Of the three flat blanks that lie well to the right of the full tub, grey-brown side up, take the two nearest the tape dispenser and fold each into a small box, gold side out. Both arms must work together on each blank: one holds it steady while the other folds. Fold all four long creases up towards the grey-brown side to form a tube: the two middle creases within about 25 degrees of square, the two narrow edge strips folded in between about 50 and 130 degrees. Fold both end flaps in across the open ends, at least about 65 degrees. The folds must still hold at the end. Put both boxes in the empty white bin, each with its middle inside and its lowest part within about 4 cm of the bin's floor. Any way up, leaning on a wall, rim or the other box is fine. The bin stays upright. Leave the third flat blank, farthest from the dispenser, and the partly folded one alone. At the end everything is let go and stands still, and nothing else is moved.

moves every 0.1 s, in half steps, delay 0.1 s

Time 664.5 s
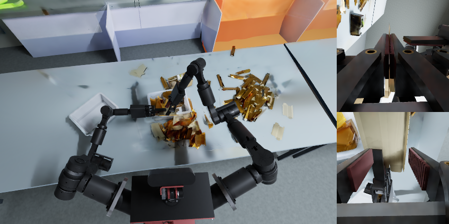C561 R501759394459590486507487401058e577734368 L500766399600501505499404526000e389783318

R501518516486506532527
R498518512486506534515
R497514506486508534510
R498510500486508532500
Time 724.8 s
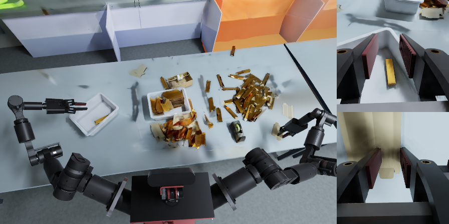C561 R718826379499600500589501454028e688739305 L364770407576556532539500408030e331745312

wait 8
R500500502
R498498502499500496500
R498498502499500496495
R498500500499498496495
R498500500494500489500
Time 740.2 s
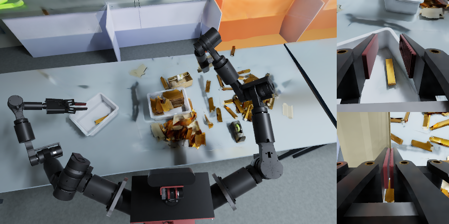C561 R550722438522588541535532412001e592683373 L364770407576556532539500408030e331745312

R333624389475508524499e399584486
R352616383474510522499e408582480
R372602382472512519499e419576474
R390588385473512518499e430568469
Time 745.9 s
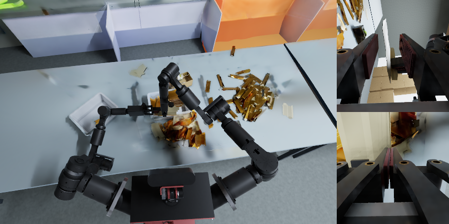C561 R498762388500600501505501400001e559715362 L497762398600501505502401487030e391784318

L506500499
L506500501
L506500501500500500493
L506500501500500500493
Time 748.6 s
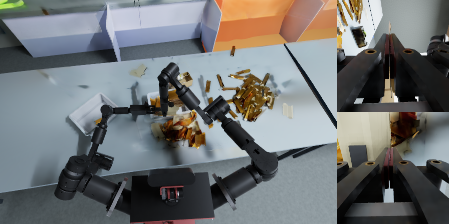C561 R498762388500600501506501400001e559715362 L501762399600501505502401487001e390782320

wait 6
L500500500500500500514
L500500500500500500508
L500500500500500500507
hold
hold
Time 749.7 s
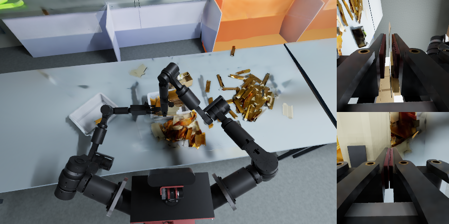C561 R499762388500600501506501400001e559715362 L501762399600501505502401487008e390782320

hold
L500500502
L499498504
L499498504
L500500502500500500493
L500500502500500500493
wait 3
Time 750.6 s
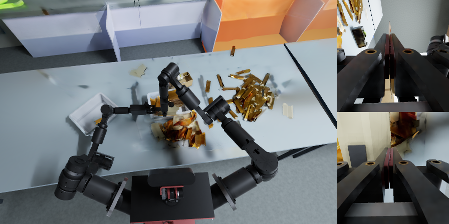C561 R498762388500600501506501400001e559715362 L501762399600501505502401487001e390782320

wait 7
L500500500500500500514
L500500498500500500508
L500500500500500500507
hold
hold
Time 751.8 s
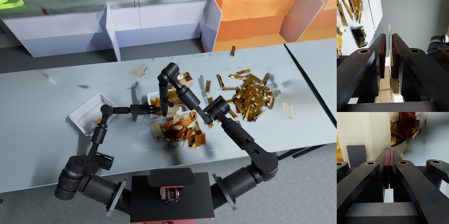C561 R499762388500600501506501400001e559715362 L501762399600501505502401487005e390782320

hold
hold
L500500502
L500500502500500500493
L500500502500500500493
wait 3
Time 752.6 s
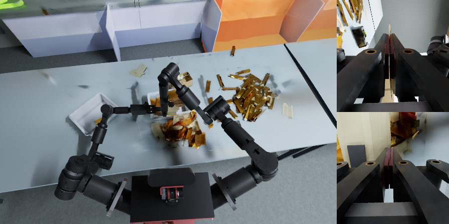C561 R498762388500600501506501400001e559715362 L501762400600501505502401487001e390782320

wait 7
R500500500498500500514
R500500500500500500509
R500500500500500500508
hold
hold
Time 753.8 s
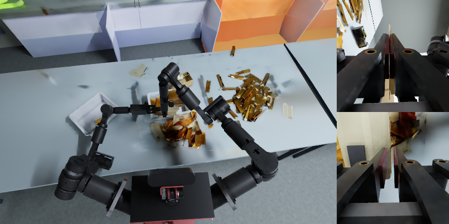C561 R499762388500600500505500400009e560716362 L501762400600501505502401487001e390782320

hold
R504490501502500514509
R506482503503500529509
R512482512502498535523
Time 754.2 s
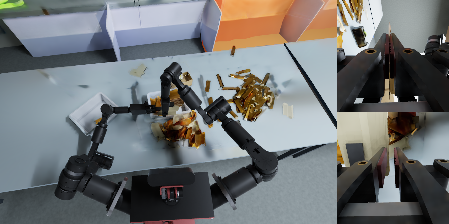C561 R498760387490599501506502400015e564721364 L501762400600501505502401487001e390782320

R515488517502498535518
R517492521502500535532
R517496521502500535523
R512504524502500535536
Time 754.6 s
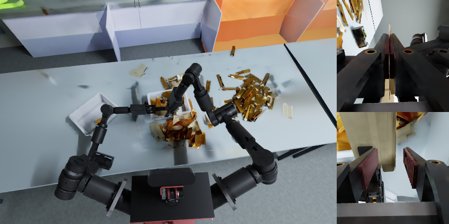C561 R502757391461592502506505400054e577738366 L501762400600501505502401487001e390782320

R506508525504500535525
R500512520502500535527
R497514516502498535515
R499514508502498535510
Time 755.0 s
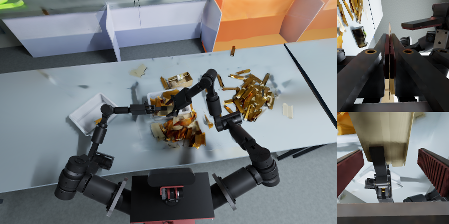C561 R501759395441581503506509401082e586751363 L501762400600501505502401487001e390782320

R499510504502498535500
R500512502500498535500
R500514502500498535500
R500518502498498536500
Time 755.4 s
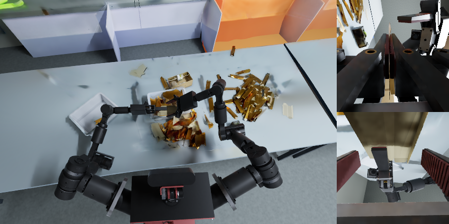C561 R500760396422563503506513401084e593767353 L501762400600501505502401487001e390782320

R500520500496496536500
R502514500497498520500
R502514502495500515500
R498512502498498522500
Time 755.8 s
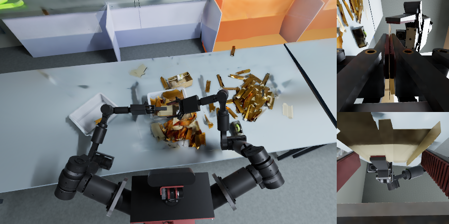C561 R500762396412547501507513401084e597777342 L501762400600501505502401487001e390782320

R500516502496498524500
R500508500496500513500
R500508500496500511500
R498508502499498516500
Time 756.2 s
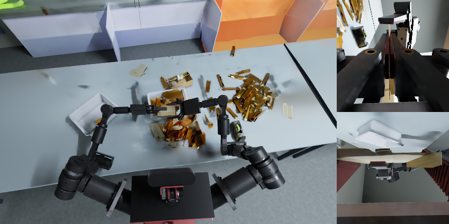C561 R499764396406534498507513401084e597781335 L501762400600501505502401487001e390782320

R500512502497498516500
R500510500498500514500
R500506500498500510500
R500506500498498510500
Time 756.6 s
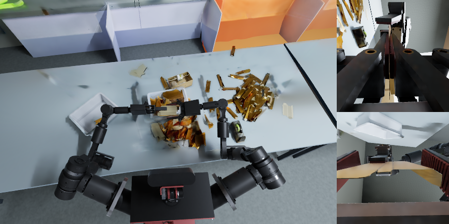C561 R499766396403525497507513401084e597783330 L501762400600501505502401487001e390782320

R500506502498498512500
R500506502498500512500e515508486
R500506502498500512500e518508489
R500506500498498510500
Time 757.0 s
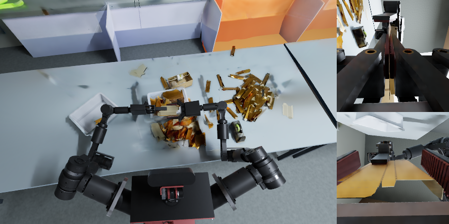C561 R499766396402517497506513401084e597784328 L501762400600501505502401487001e390782320

R500506500499498508500
R500504500499500508500
R500506502498500510500
R500506502498498510500
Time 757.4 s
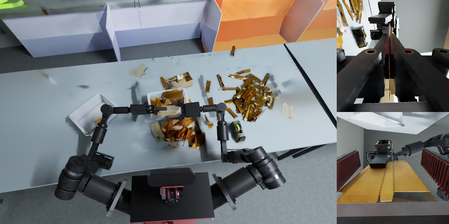C561 R499768396401511495506513401084e598785326 L501762400600501505502401487001e390782320

R500506502498498510500e513504494
R500504500498500512500e516504493
R500506500498500510500
R500506500498498510500
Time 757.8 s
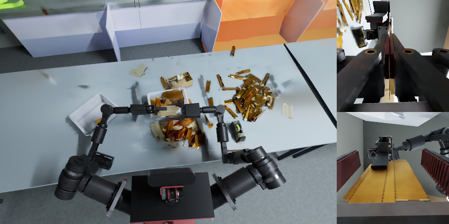C561 R499768397400503495506513401084e599786325 L501762400600501505502401487001e390782320

R500504500498498510500
hold
hold
hold
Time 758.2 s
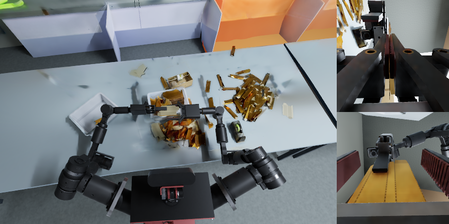C561 R499769397400499494506512401084e598786325 L501762400600501505502401487001e390782320

hold
R505502505500500500486
R510502510500500500486
R512502510500500500489
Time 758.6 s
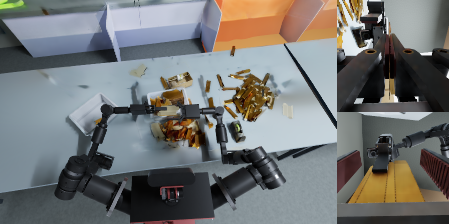C561 R500769397400499494506512401068e599786325 L501762400600501505502401487001e390782320

R509500508
R507500507500500502488
R509502508500500502487
R509502506500500500490e517500505
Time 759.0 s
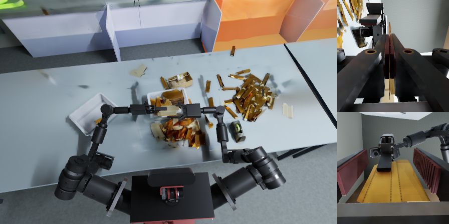C561 R502769399400498494506512401053e600786327 L501762400600501505502401487001e390782320

R507500505e517500505
R507502505
R505502505
R503500505500500500486
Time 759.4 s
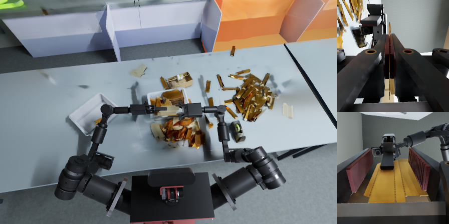C561 R503770400400498494506512401051e602785328 L501762400600501505502401487001e390782320

R503498505500500500486
R503498505502500500490
R503498505
R501498504
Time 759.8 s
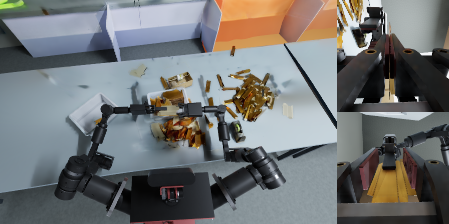C561 R504770401400498494506513401037e602785328 L501762400600501505502401487001e390782320

R501498504
R502492502
R502484500
R500490500
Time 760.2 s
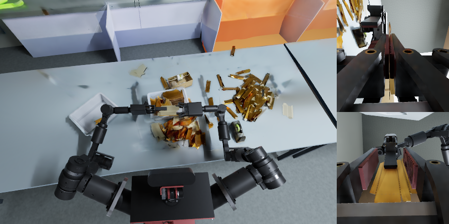C561 R504768401400498494506513401037e602785329 L501762400600501505502401487001e390782320

hold
hold
hold
R502494500
R504488503
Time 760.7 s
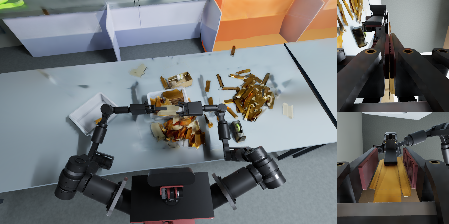C561 R504768401400498494506513401037e602785329 L501762400600501505502401487001e390782320

R502484502
R500482498
R500482498
R500484498
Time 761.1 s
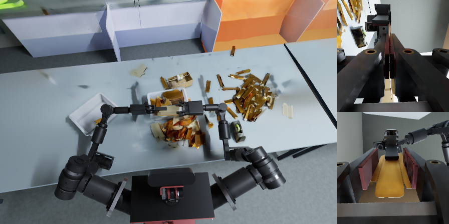C561 R504764401400499494506512401037e603784330 L501762400600500505501401487001e390782321

R500484498
R500482498
R502488500
R500494500
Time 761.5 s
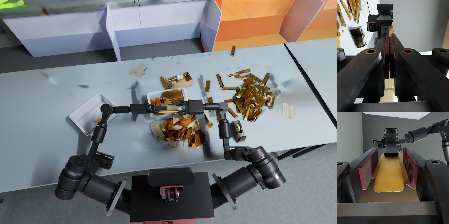C561 R504762401400499494506513401038e603784330 L501761400600500505501401487001e391782321

hold
hold
hold
hold
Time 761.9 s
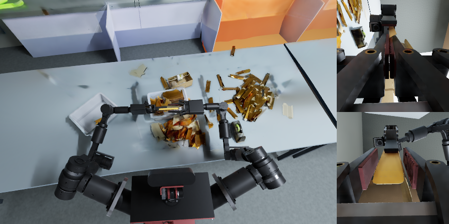C561 R504761401400499494506513401038e603784330 L501761400600501505501401487001e391782321

R502498500498500502490
R504498501498500502490
R504498501512500500489
R502498500526502503495
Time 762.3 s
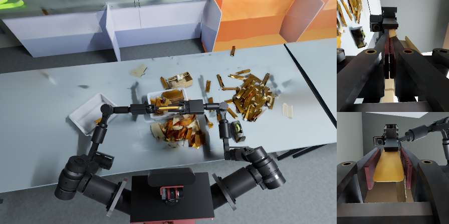C561 R505761401400498493506516402027e603784330 L501761400600501505501401487001e391782321

R502498500530502503500
R500496498530500501500
R500496498528500501500
R500498498526500503500
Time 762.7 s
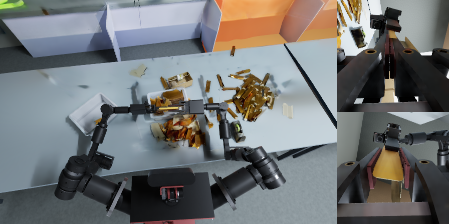C561 R505760400400498493505539408025e603784330 L501761400600501505501401487001e391782321

R500498498516500501500
R500498498508500501500
R502498500504500501509
R502498500500500500509
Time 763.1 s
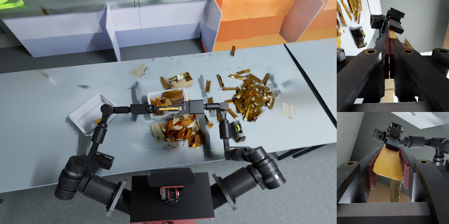C561 R505760400400498493505547412026e603784330 L501761400600500505501401487001e391782321

R506496499500500500512
R511494498500500500507
R515494497500500500505
R519494497
